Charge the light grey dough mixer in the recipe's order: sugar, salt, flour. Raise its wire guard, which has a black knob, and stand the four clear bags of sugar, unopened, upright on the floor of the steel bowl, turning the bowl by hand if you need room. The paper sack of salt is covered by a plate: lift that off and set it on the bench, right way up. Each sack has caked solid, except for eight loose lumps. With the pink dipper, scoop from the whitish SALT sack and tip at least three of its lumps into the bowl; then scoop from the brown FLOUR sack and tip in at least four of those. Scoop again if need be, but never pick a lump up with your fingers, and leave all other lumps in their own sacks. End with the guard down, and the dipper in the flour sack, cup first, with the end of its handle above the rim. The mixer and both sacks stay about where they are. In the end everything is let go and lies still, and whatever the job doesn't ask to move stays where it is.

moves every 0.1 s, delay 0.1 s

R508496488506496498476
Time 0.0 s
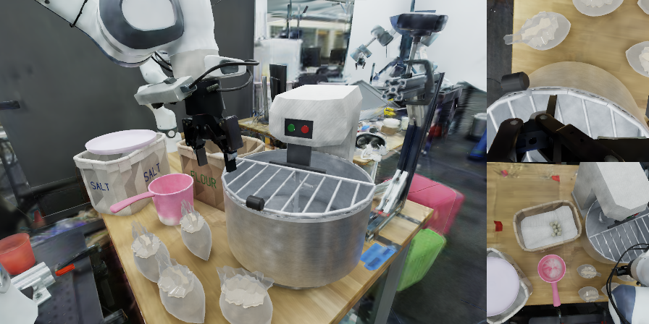C524 R484556357510599490429514569088e378447311

R515492476511493497476
R521489465516490495480
R521486459519489495490
R512487470515491495500
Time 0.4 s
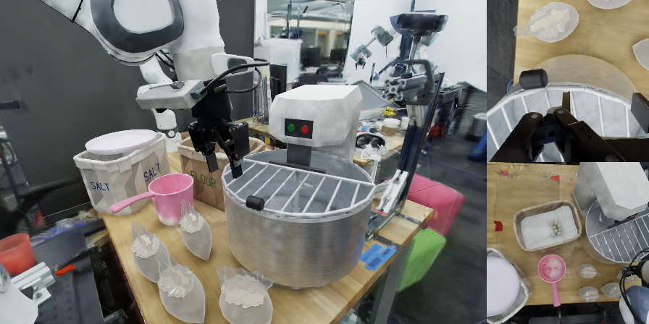C524 R490555351513599500425510566064e378448309

R509487475514491495500
R508488481513491495500
R509490482513491496500
R506492487510493497500
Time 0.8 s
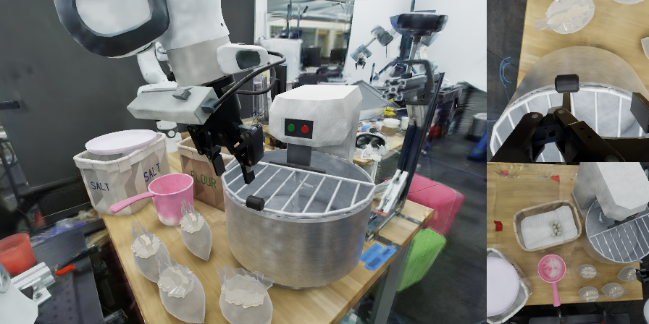C524 R494552341517598514421505561064e375448303

R505493490509494497500
R505492494508494497500
R505492495508494497500
R506492495508495497500
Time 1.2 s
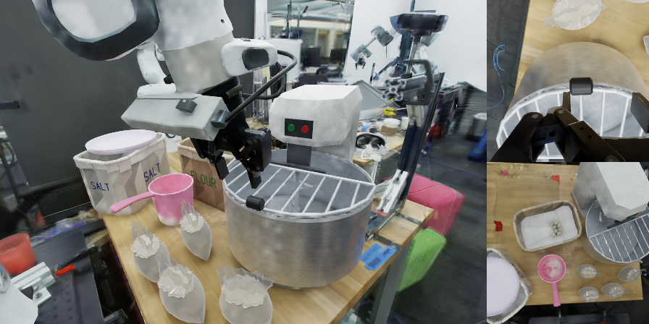C524 R496551337518596522418502557064e375449301

R506492495507496497500
R506491495506496497500
R507491496506496497500
R507490496506496498500
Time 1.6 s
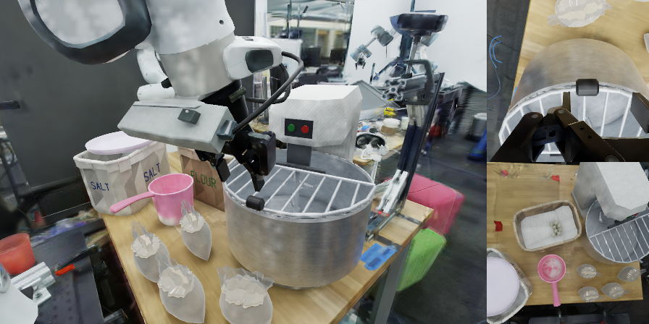C524 R497551334519595527416501555064e375449299

R506491498505496498500
R505492500504497498500
R503493502503498499500
R502494503503498499500
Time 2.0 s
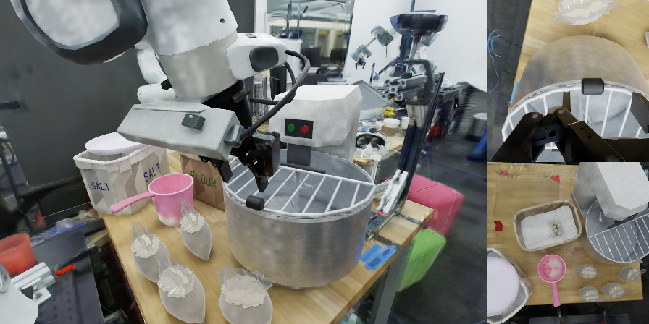C524 R499550332519594529415501553064e375449298

R502494503503498499500
R502494502503498499500
R502494501
R501495501
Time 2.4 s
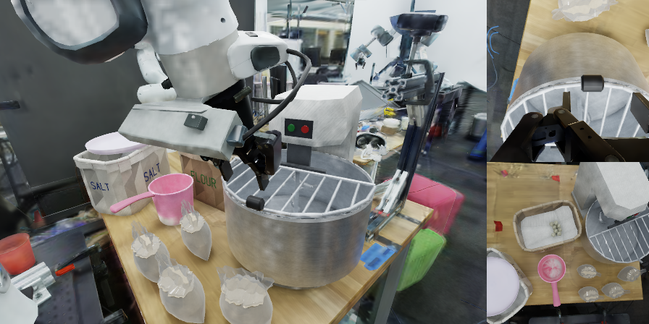C524 R499549333520593531415500553064e375450297

R499497501
R498499501
R498500500
R498501500
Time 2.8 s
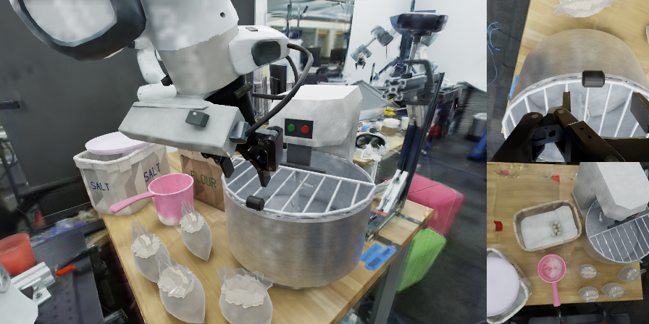C524 R499548333520592532415500552064e375450297

hold
hold
hold
hold
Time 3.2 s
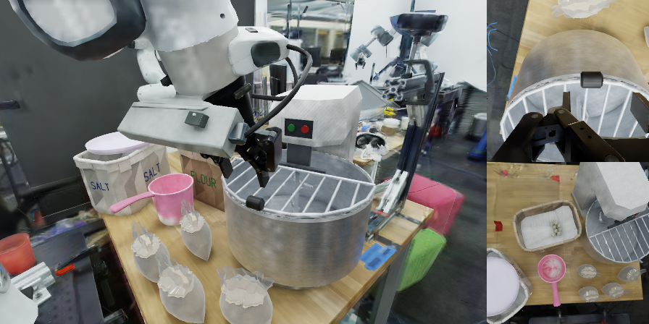C524 R499548333520593532414500552064e375450297

R503514504
R506527508
R508538510
R509536507
R509535506497501499500
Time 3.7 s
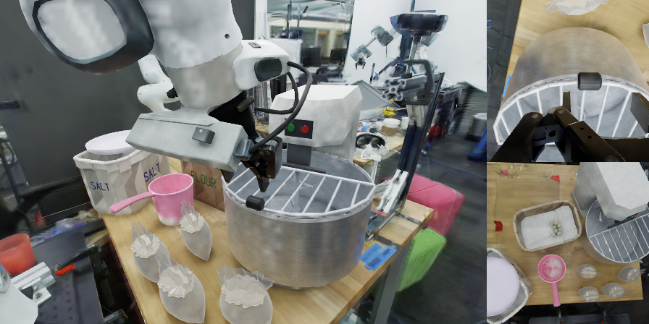C524 R499553336518592535414498551064e378449298

R509531504497501499500
R508528503497501499500
R507525502498501498500
R507522501498501498500
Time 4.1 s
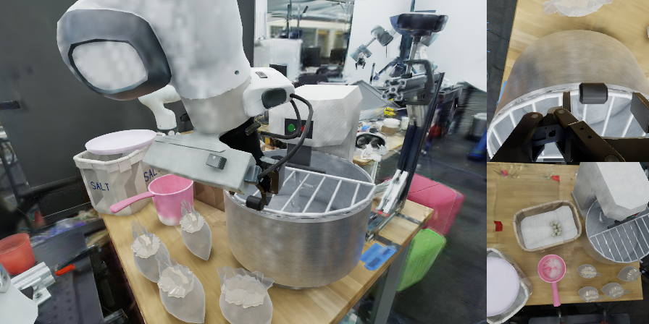C524 R501560338517593534414497551064e384449302

R506519500498501498500
R505518499498501498500
R505517499498501498500
R505516499498501498500
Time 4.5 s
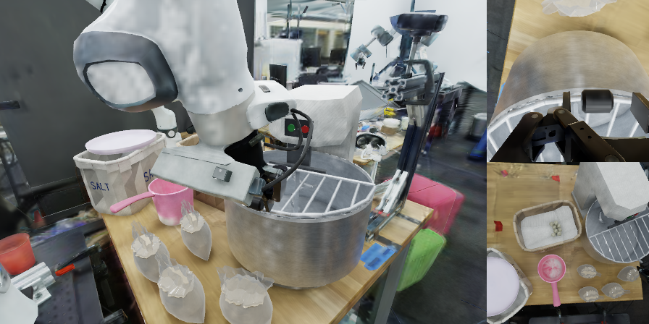C524 R502564339517593534414497551064e387448304

R504516499498501498500
R504513498498501498500
R503510497498501498500
R503508496498501498500
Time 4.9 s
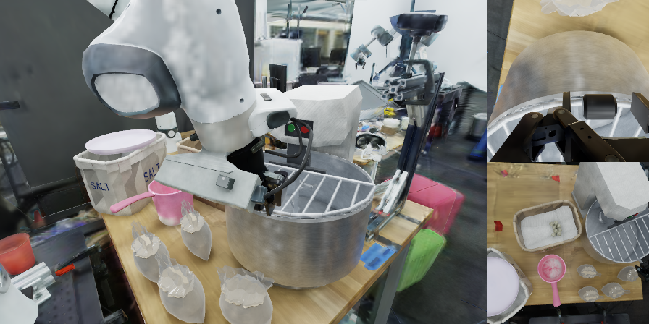C524 R502567340517592534414497551064e389448306

R503506496498501498500
R503506496498501498460
R503506497498502498460
R502506497498501499460
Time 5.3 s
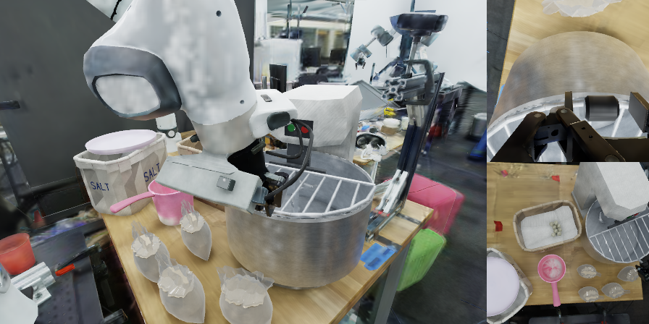C524 R503567340518593533414498551055e390448306

R500505498499501499460
R500503499499501500460
R500501500500501500468
R500501499500501500468
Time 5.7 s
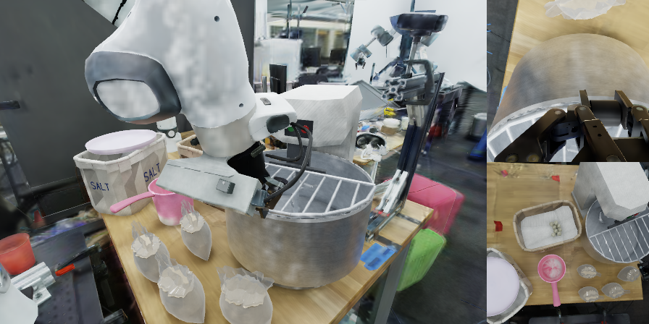C524 R503568339519593532414499552032e390448307

R500501499500501500468
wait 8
R502482503
R504463506499501500490
R508445512
R511428517499500500490
R516416526
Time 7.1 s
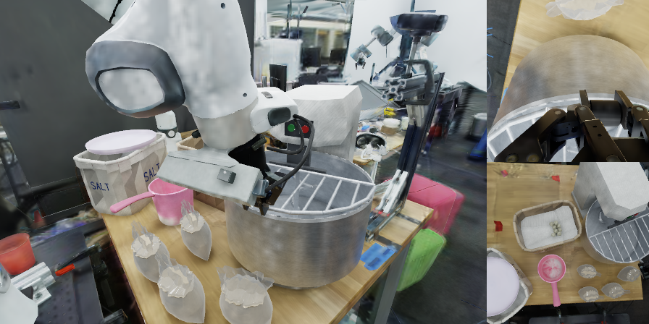C524 R503565340517594530414500551032e389448306

R515426524
R519424530502502498490
R523426536501502498490
R520439532
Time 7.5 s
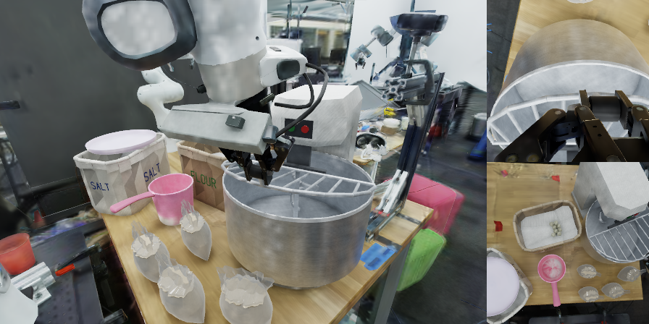C524 R505552343516594530414498551032e385448304

R523438537
R527440543499502498490
R532438551498502499490
R527450543
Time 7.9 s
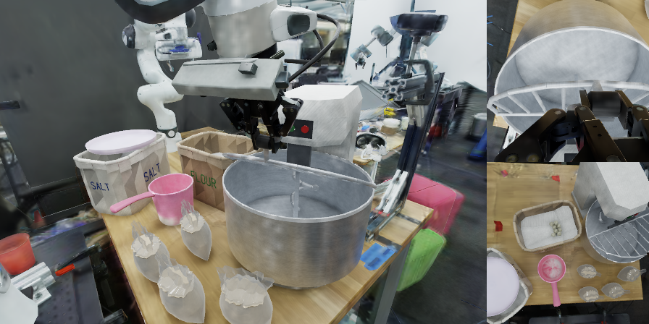C524 R509539350516594531414498550032e386448306

R528457544
R528463545
R527466544
R531468549
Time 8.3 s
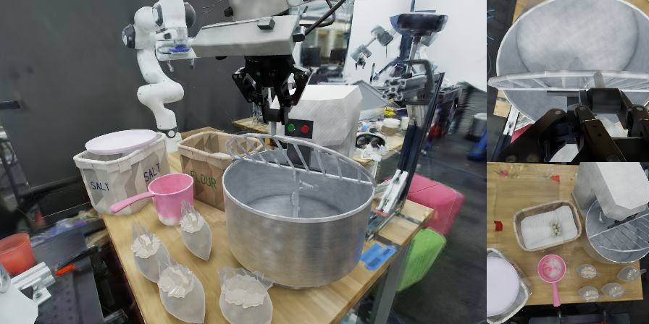C524 R515530359516594529413499550032e390448310

R533470553499503500490
R532474552
R534478554
R533483554
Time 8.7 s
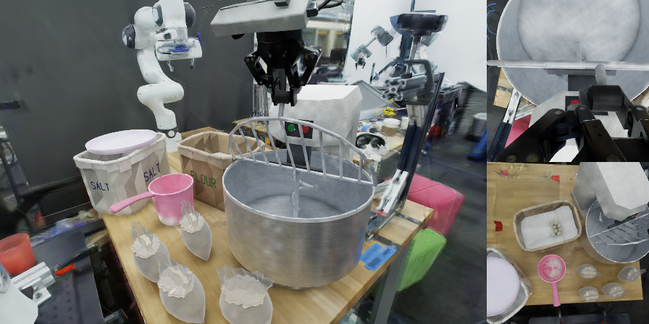C524 R521524369516595528413500550031e395449317

R532486551
R526491541
R523494536499503501490
R520497532499503501490
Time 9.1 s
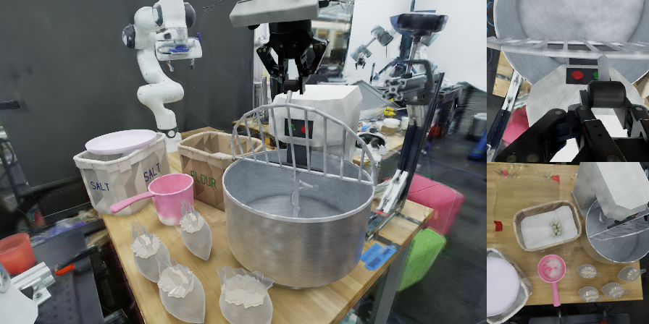C524 R527520379516595528413500550031e401451324

R519498530499503501490
R518499529499503501490
R517500526500503501490
R516501524500503501490
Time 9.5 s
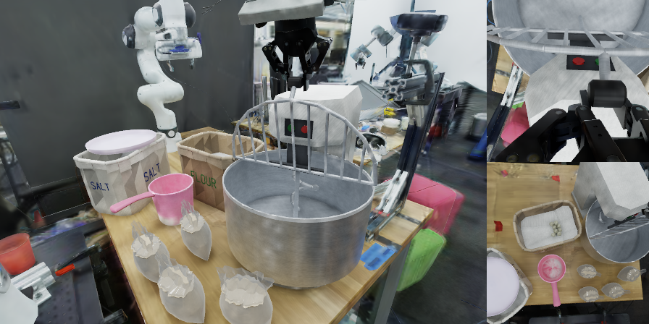C524 R530520384516595527413501550031e405452328

R515501523500503501490
R514502521500503501490
R514502521500503501490
R512502518500504501490
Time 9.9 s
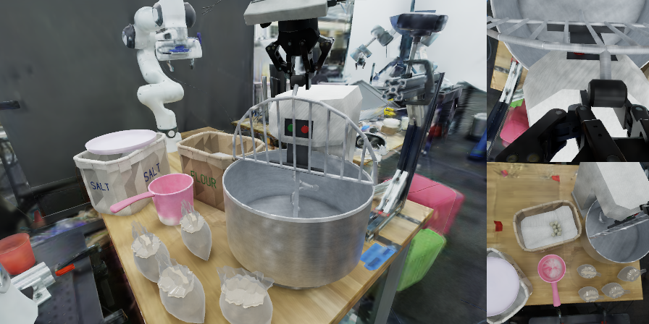C524 R532519387516595527413501549031e407454331

R511502516500504501490
R509502513500504501490
R508502512500504501490
R508502511500504501490
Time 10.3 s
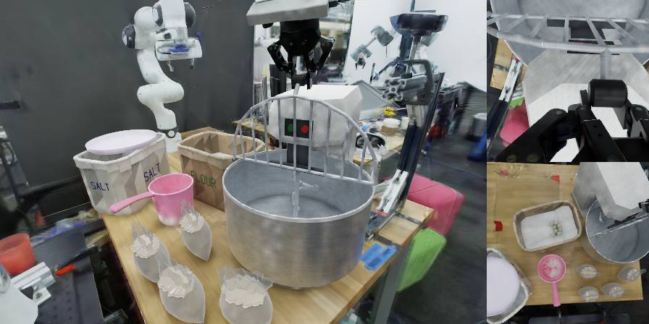C524 R533519389516595527413501549031e408454332

R507502510500503501490
R507502510500503501490
R507502510500503501490
R507502510500503501490
R507502510500503501490
R507502510500503501490
R507502510500503501490
R507502510500503501490
R507502510500503501490
R507502510500503501490
R499501497500503501514
R493501487501503501511
R488500479501503501511
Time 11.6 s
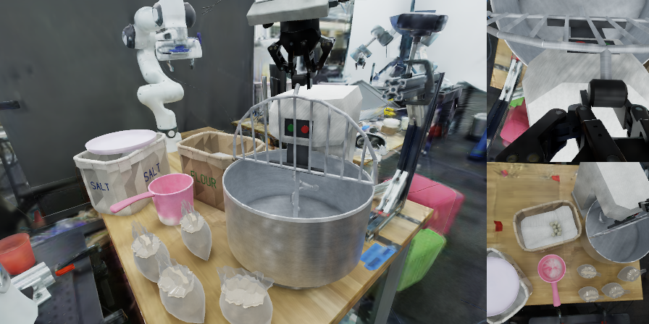C524 R533520389516595527413501549034e408454332

R488499480501503501500
R488497483
R490496488
R492496491
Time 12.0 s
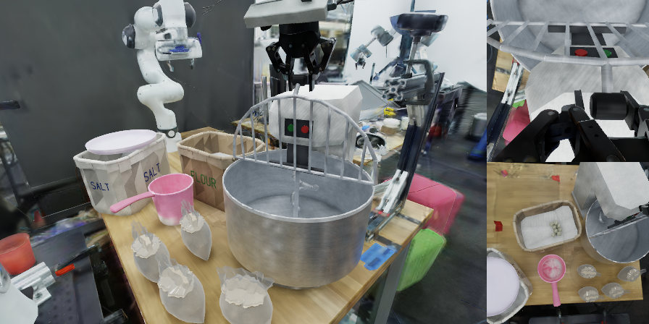C524 R532520386516595528414500551042e407453330

R493497492
R494498492499501501460
R495498493499501501460
R496498494499501500462
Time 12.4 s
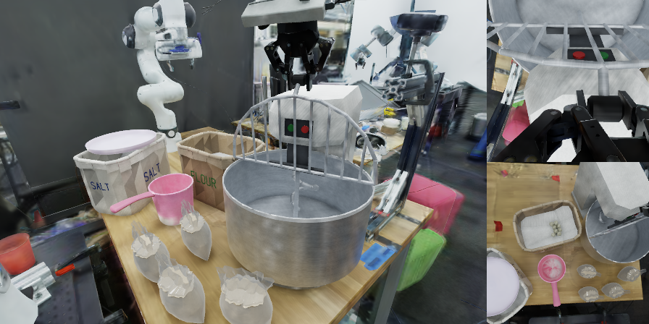C524 R531520386516595528414499551035e406453329

R497499494498501500468
R497499494498501500468
R497499494499501501468
R497499495
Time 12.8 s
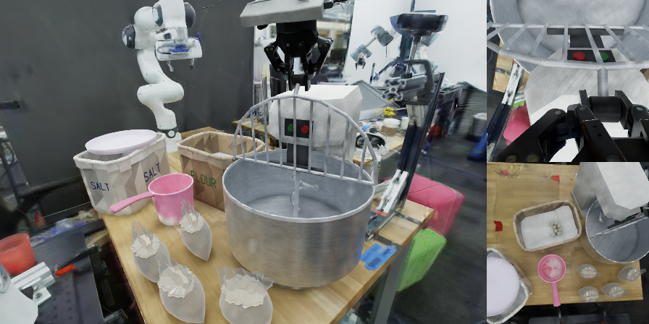C524 R531520385517595528414500551032e406453329

R497499495
R497499495
R497499495
R501499501
R504499506
R507499510
R507499511
R509499514
R510499516
R512500519499501501490
R514500521
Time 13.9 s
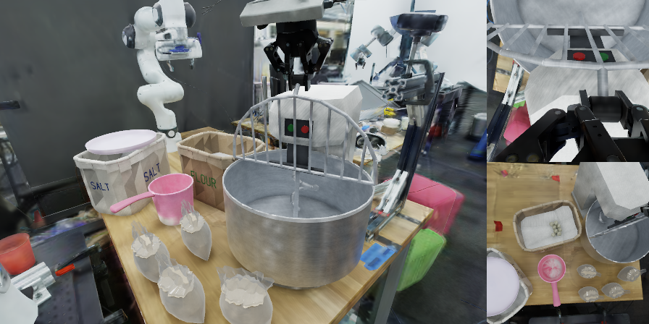C524 R531520385517595527414500551032e406453329

R515500524
R517500526
R516500526
R516500525
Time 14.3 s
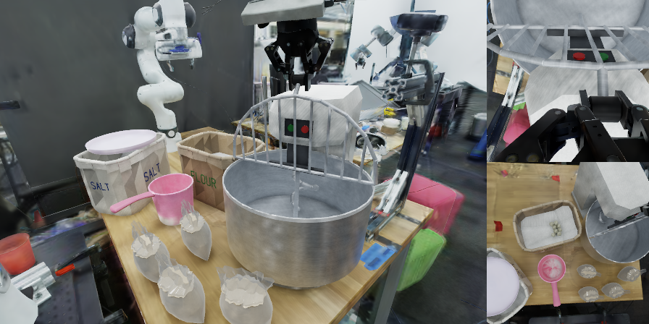C524 R531520386516595526414500551032e406453330

R515500524
R515500524
R515500524
R515500524
R515500523
R515500523
R515500523
R515500523
R515500523
R515500523
R515500523
R500500500500500500490
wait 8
R500500500500500500528
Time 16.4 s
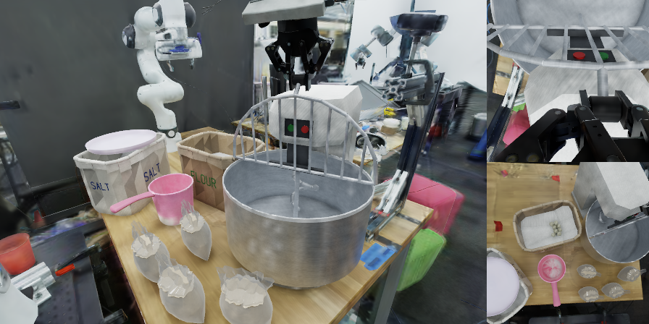C524 R531520386515595525414500551032e407453330

R500500500500500500528
R500500500500500500528
R500500502500500500520
R501501503500500500511
